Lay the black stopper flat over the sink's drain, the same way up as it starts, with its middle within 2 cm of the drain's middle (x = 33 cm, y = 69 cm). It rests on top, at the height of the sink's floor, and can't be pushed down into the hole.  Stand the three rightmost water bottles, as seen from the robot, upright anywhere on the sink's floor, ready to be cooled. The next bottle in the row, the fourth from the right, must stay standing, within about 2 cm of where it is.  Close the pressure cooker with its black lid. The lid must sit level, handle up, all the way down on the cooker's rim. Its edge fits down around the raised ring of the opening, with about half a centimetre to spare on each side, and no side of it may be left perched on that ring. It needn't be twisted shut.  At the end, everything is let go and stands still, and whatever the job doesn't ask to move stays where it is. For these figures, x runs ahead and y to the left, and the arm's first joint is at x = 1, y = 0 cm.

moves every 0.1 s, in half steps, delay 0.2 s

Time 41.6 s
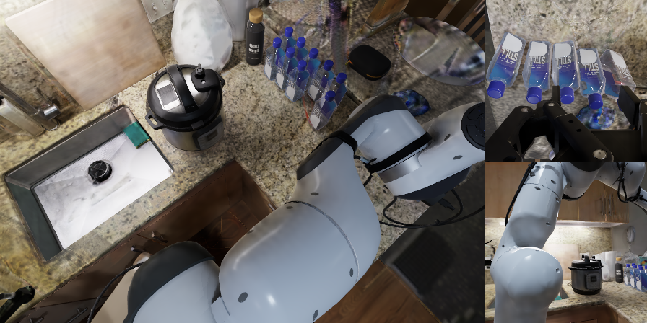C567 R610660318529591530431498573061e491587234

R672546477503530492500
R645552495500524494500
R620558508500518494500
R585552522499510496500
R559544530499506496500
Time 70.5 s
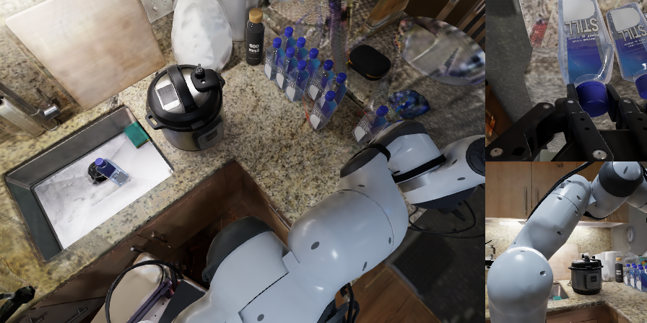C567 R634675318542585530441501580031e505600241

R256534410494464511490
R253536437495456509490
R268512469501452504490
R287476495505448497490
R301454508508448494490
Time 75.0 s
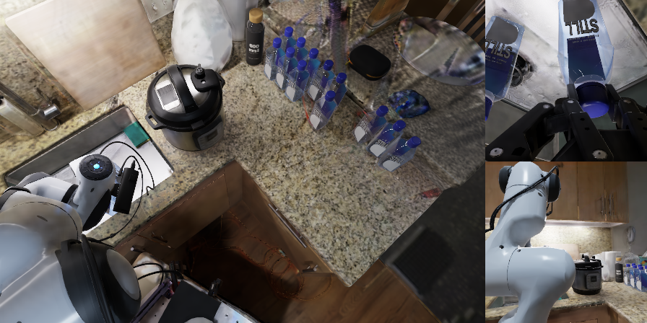C567 R373723308455589504488498401031e442584234

R460500550503504509490
R462500551503504509490
R460492550503504509490
R463490547503504509490
R463490547503504509490
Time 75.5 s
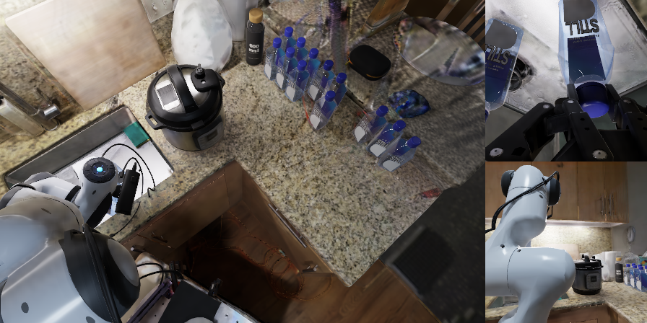C567 R372726309454589504488499401032e441586237

R465490547501502509490
R466490546501502509490
R466490546501502509490
R467490542501502509490
R472490535502502507490
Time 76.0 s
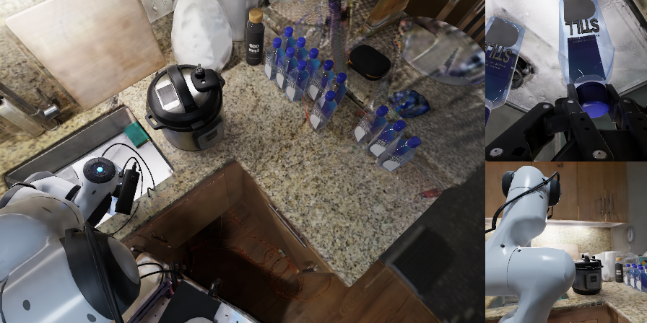C567 R372726310454588505488499401031e441586238

R479490525
R487490515
R492490506
R495490503
R498490499
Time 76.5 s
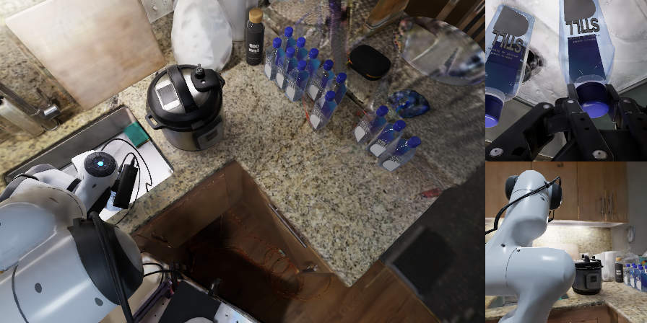C567 R368726315451587506487499401031e440588242

R498490499
R498490499
R498490499
R500490500
R500492500
R501492498
R501492498
R501494496
R501494496
R501496496
R502498494
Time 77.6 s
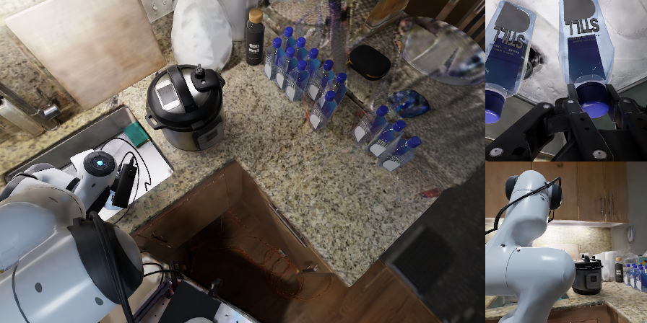C567 R368726315451587506487499401031e440588242

R502500494
R504500495
R504500495
R504500495498500499529
R504500495498500499529
R503500497498500499529
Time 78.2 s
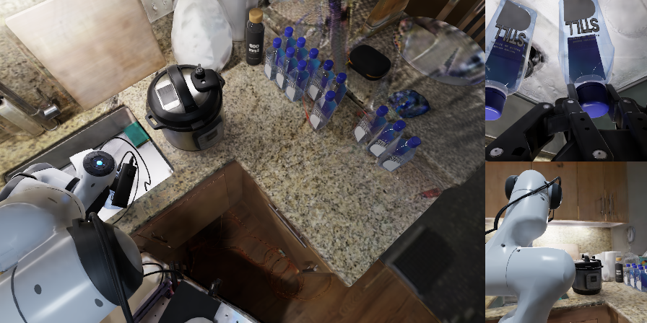C567 R368725315451587506487499401031e440588241

R504504495498500499521
R506514494498500499513
R508518494497500497505
R505516497
R501512503
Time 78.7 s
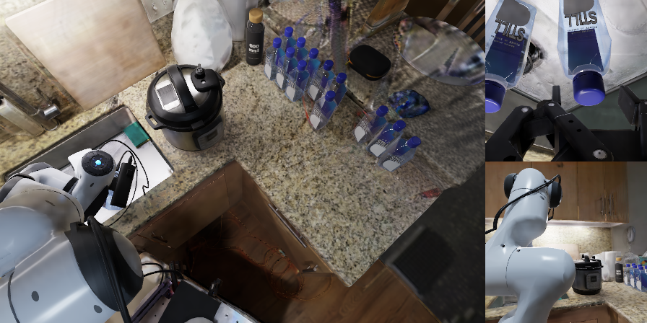C567 R368724314450586506487499401060e441587240

R499510504
R499508504
R496508505
R496506505
R496502507
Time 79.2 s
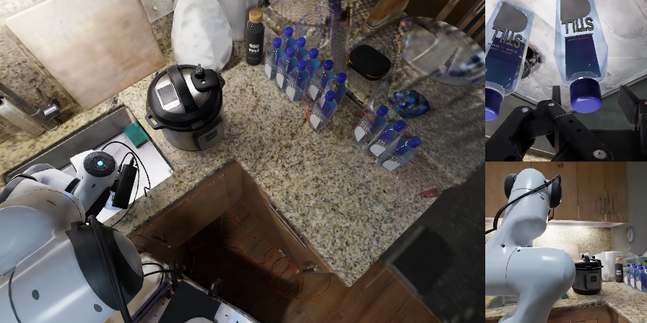C567 R369725314451587505487499401060e441588240

R503488505
R511476506
R538452500501506503500
R561428495501508503500
R606406485499518502500
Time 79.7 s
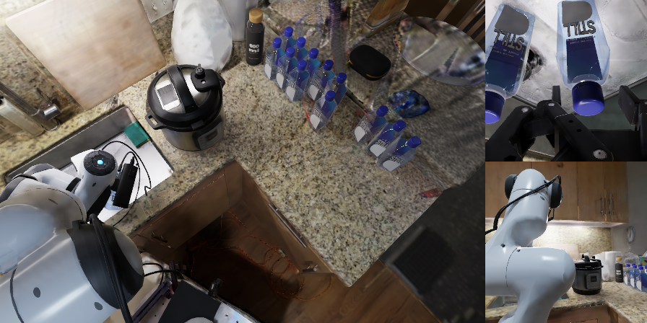C567 R370725315451587506487499401060e442586238

R642392473500526500500
R674392465500536500500
R692398456501542498500
R698406450500546500500
R697412447500548500500
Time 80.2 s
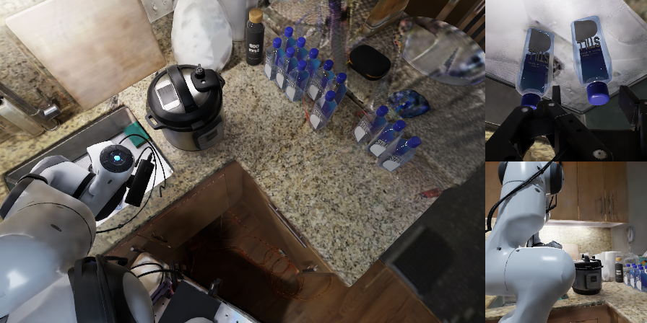C567 R392710317453587514470499405060e450579224

R696418449500548500500
R693420452501548498500
R692424456501550498500
R690428462501550498500
R690432468502550501500
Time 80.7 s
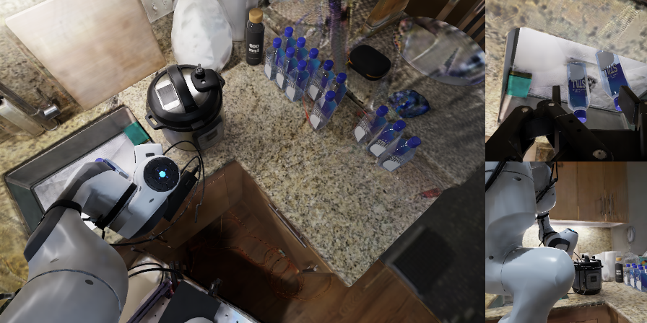C567 R425698315459587526444498417060e458574203

R690436475502550501500
R690442481503552499500
R687446488501552498500
R685452494501552498500
R685454502500550500500
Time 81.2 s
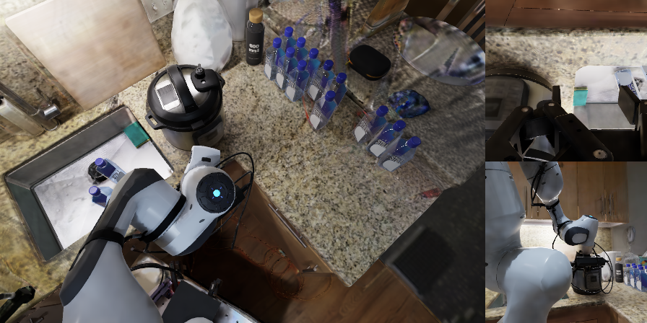C567 R462686313470588538420498440060e459575187

R685456513500550500500
R688458523500550500500
R690466531500550500500
R692474538498550499500
R695478546498552499500
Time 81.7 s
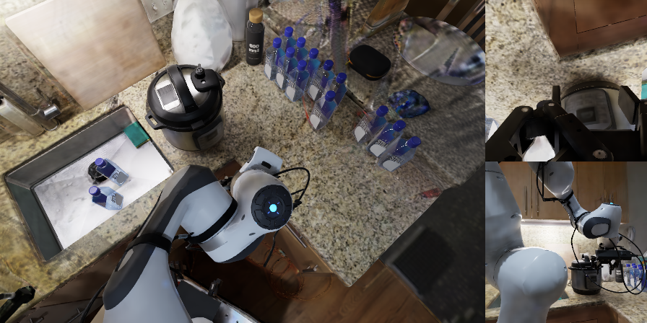C567 R497678313485587546404499471060e458575187

R701482550498552499500
R704482553499552497500
R705484555499552497500
R705484555499552497500
R707484556499554497500
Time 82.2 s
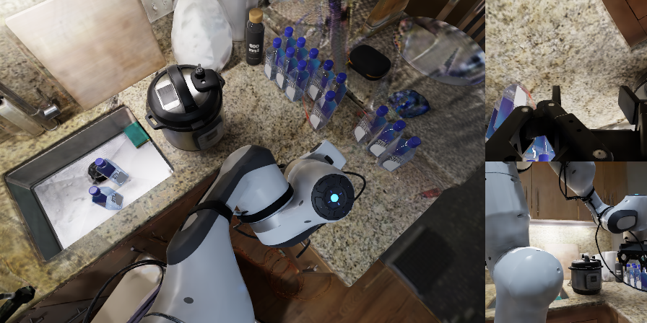C567 R536673319501588548400498508060e465574203

R707484556499554497500
R708484559499552497500
R708482559499552497500
R708484559499552497500
R706486558500552500500
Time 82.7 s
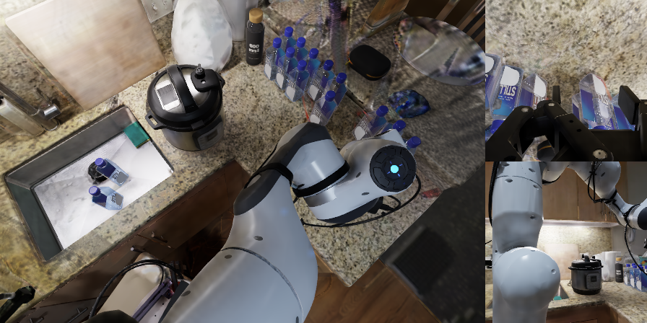C567 R572669325518588543409499542060e478578220

R704488557499550502500
R694500558499546502500
R683510559498542499500
R653528559498532499500
R627540557498524499500
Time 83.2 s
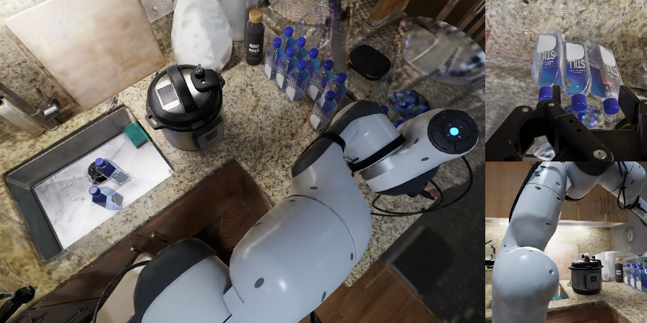C567 R607666331532588535428499569060e493590237

R589544549500514500500
R565540540500508500500
R539526528
R521512520
R511502512
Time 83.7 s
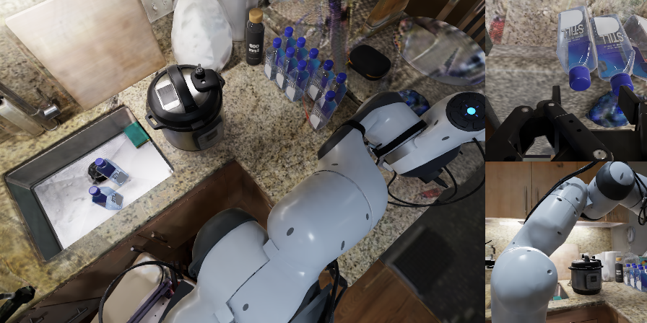C567 R622673337536588530436501577060e503602247

R506498508
R504500506
R503502503
R503504503
R501504504
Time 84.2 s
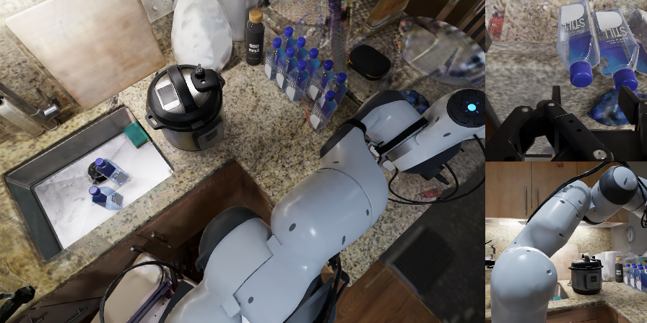C567 R624673339536588529436501577060e505605249

R498504506
R498502506
R496500505
R497498503
hold
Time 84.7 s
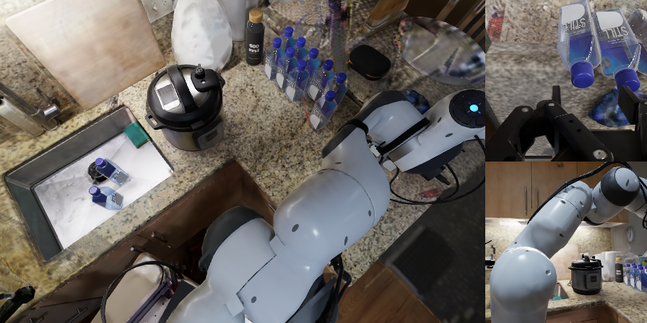C567 R625674339536589530436500577060e506606249

hold
hold
hold
R504510501500498500492
R509522505500498500492
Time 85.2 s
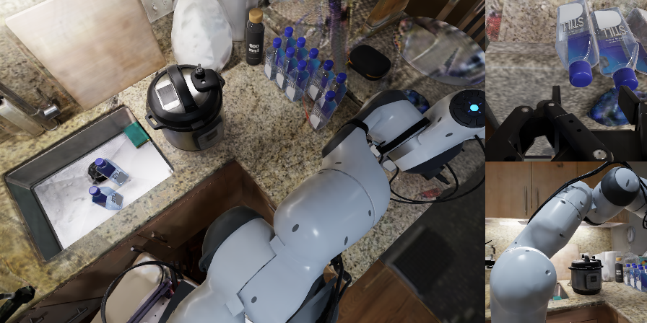C567 R624673340536589530436499577060e506606249

R519544513500498500494
R529564520
R535572527
R539574530
R535558527
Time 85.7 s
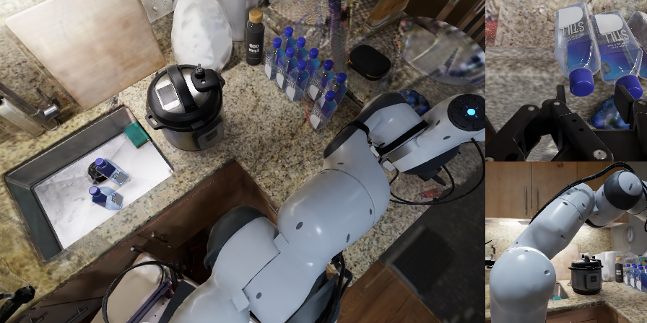C567 R626679340534589530436498577052e508609250

R532540525
R525518521502498494500
R520504517502498494500
R515496513504498495500
R509496509
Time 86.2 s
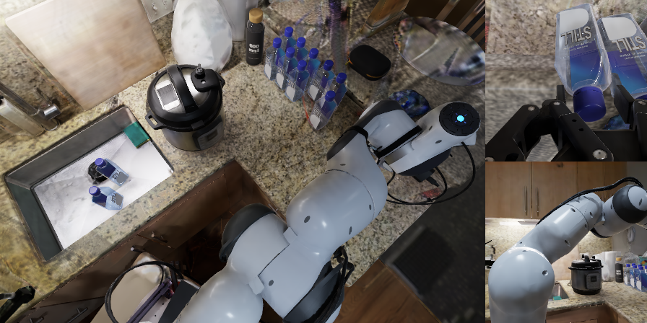C567 R630690343533590529436499577052e512618253

R506498506
R507500504
R505500504
R505500504
R503500503
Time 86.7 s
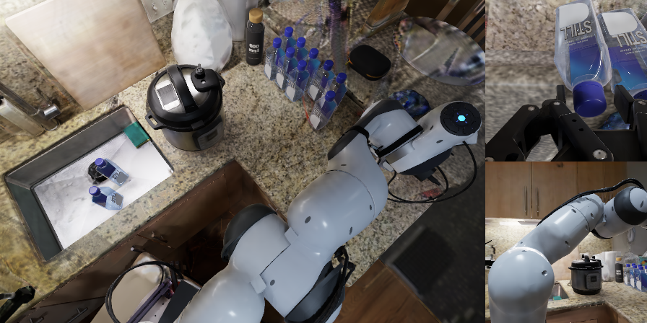C567 R630689344534589530435499576052e513619253

hold
hold
hold
hold
R500500500498500499460
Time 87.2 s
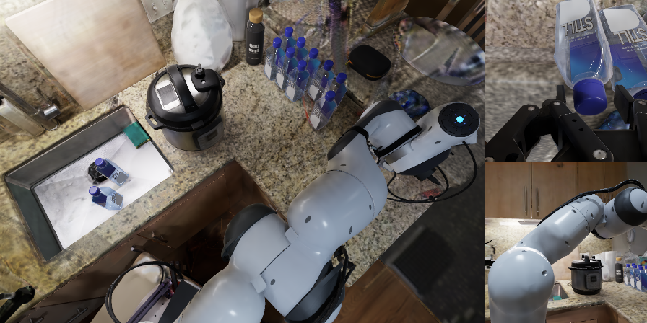C567 R631689345535588531435499576052e513619253

R500500500498500499460
R500500500498500499460
R500500500498500499461
R498502499498500499469
R498502499498500499469
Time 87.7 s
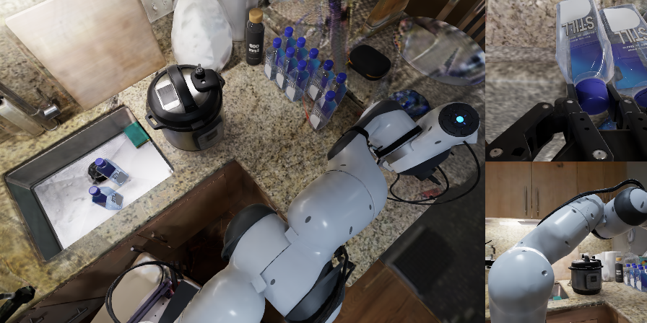C567 R631689345535588531435499576032e513619254

R498500499498500499469
R498500499
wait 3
R501488496
R502474494
R496452480
R490430465
R463422433
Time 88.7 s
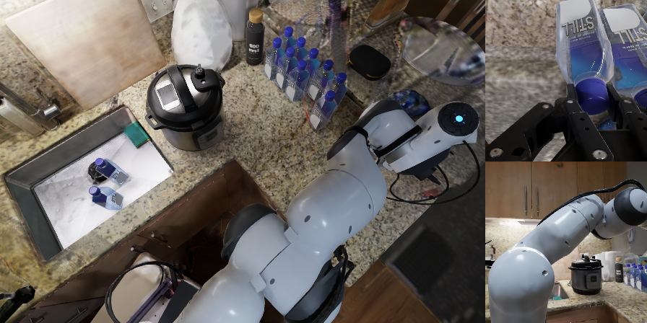C567 R631689345535588531435499576032e512617253

R435422403
R396428370
R363436349501496503490
R325448349501490503490
R290470346500484506490
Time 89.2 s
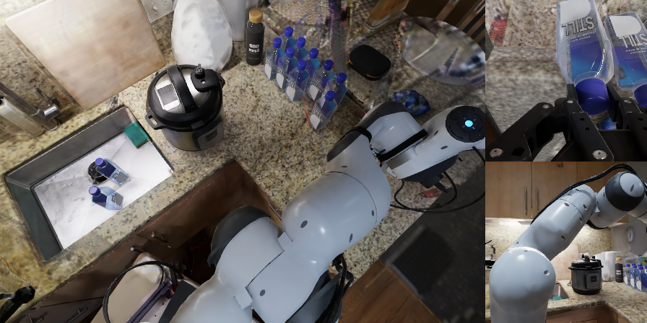C567 R627679334537588530435501576032e504605246

R258506359497476509490
R238536369494468513490
R232548394494462511490
R239532422498456506490
R255496450504454499490
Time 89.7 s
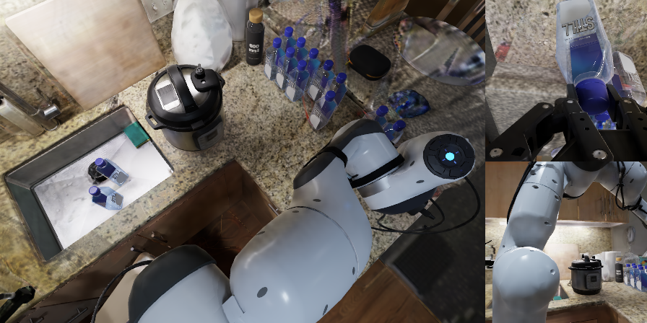C567 R595674317530589534425500566032e486583228

R267470465508452496490
R277460468508454496490
R283460468510454495490
R287462467510454495490
R289464468510454495490
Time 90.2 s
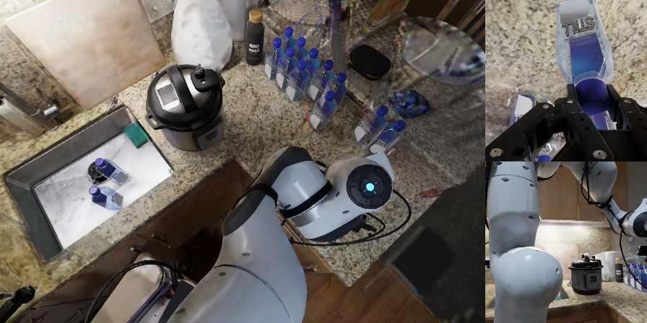C567 R554678313516591539409498541032e470575208

R291466469510454495490
R293466471509454497490
R294466472509454499490
R294466474509454499490
R296466481508454501490
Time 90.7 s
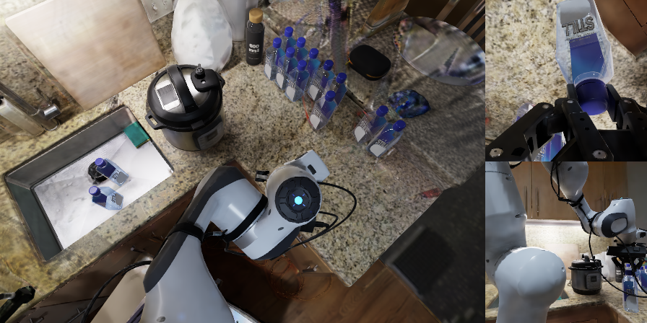C567 R516678312504590543401499511032e460575190

R298468486510454501490
R300470493510452501490
R304470500510452501490
R308472508508450503490
R309472517508450503490
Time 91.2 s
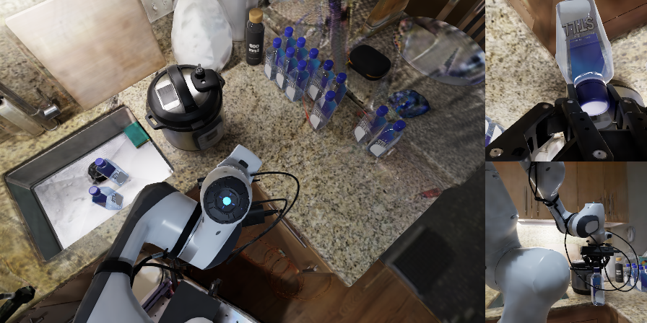C567 R478677312491590543402499480032e458577178

R312472526507448504490
R315472537505448504490
R317472555505446504490
R318474566503446503490
R318478579503446503490
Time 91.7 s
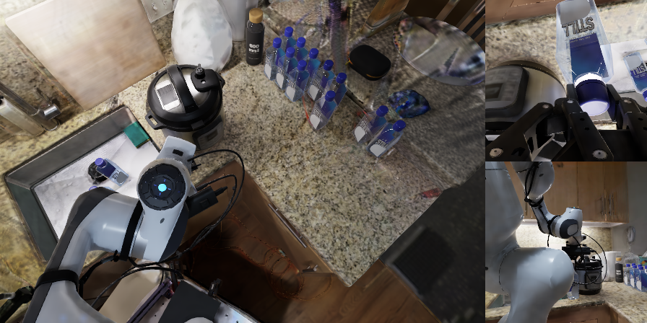C567 R441676315476589538415500448032e461576182

R318480585503446505490
R321486588501446504490
R327492590500448506490
R351518579500454506490
R374542570500462506490
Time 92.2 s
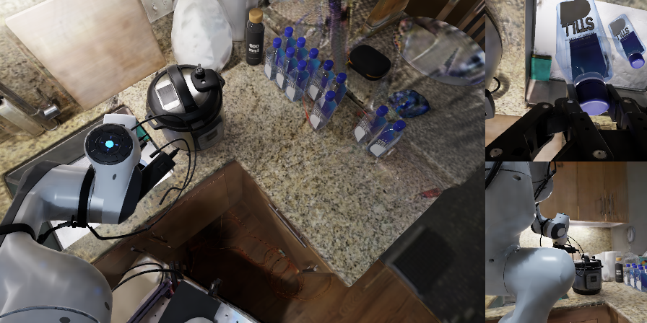C567 R408677326465590527438500421032e459575202

R416584550501474504490
R446614535503484505490
R472622527504494506490
R485620518505498504490
R492594516505500504490
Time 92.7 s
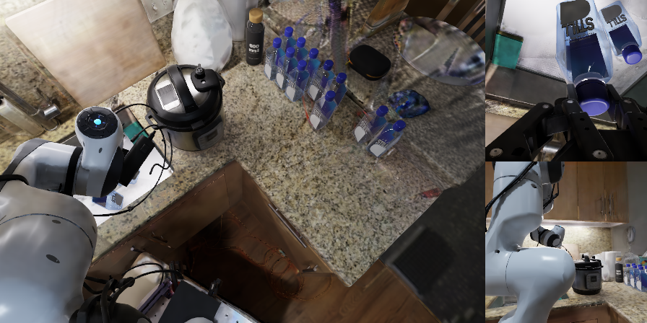C567 R393696332460590518454498411032e451578224

R493570515507502504490
R492540516507502504490
R492518518509504505490
R494504519509504505490
R494500519507504504490
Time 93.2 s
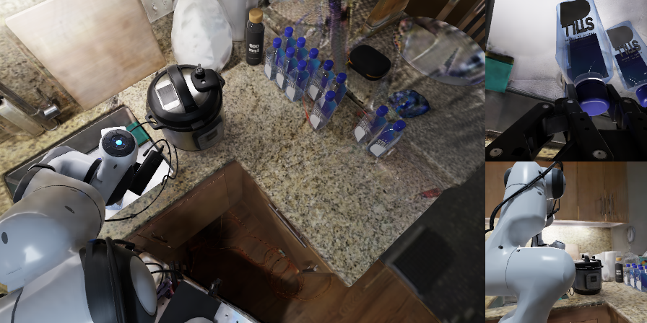C567 R393716331460590517455497411032e446584236

R496500518507504504490
R498502518507504504490
R499504516507504504490
R499506516507504504490
R499506516505504504490
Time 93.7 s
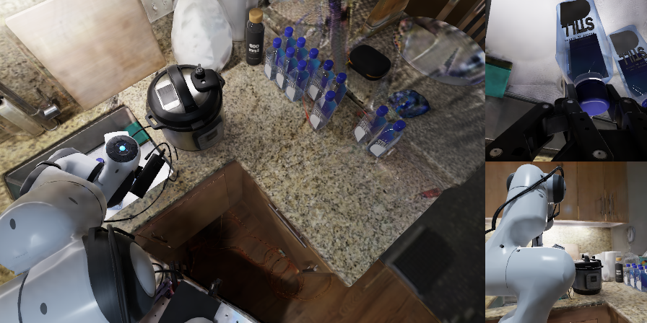C567 R392721332460590518455498411032e445586239

R499506516505504504490
R498504518507504504490
R498502518507504504490
R498494518507504504490
R501492515505504504490
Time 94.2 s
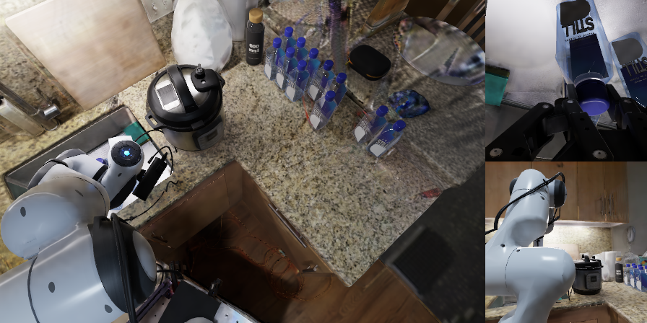C567 R392726332459590518455498411032e444588243

R502492513
R503492511
R503492511
R503492511
R503492511
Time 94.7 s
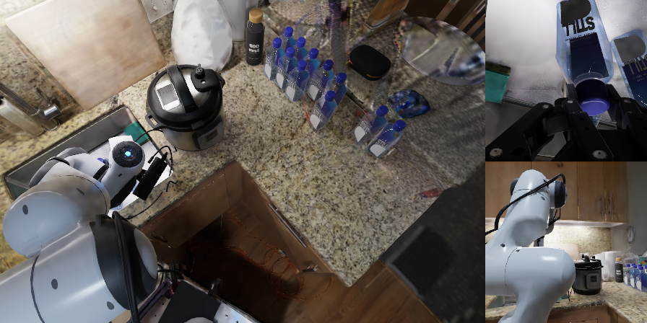C567 R392726332459589519455498411032e444588244

R503492509
R502492507
R499492502
R497494501
R496494499
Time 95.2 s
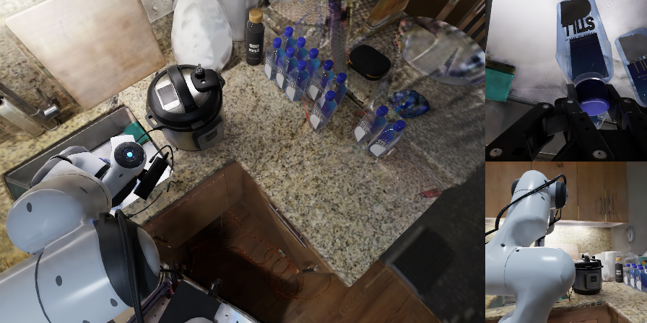C567 R392726333459589521453499412032e445589244

R496494499
R498494499
R501494498
R501496498
R501496498
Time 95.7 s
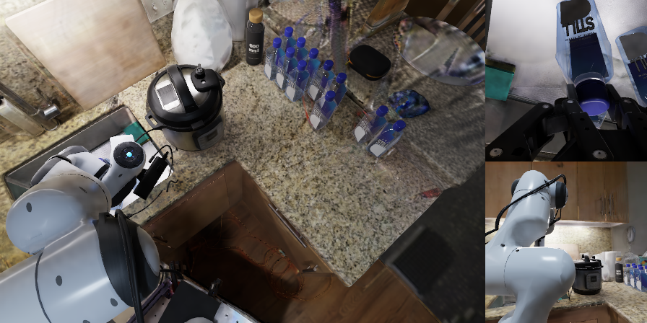C567 R392726334458588521453499412032e445589244

R501496498500500500529
R501496498500500500529
R501496498500500500529
R502500494498500499521
R504508489496500499512
R504514487
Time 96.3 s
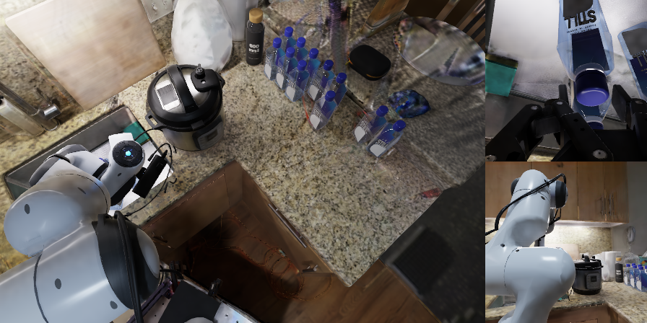C567 R391723335458588523453500412056e445588244

R504516487
R504514489
R503512492
R501508496
R500506500
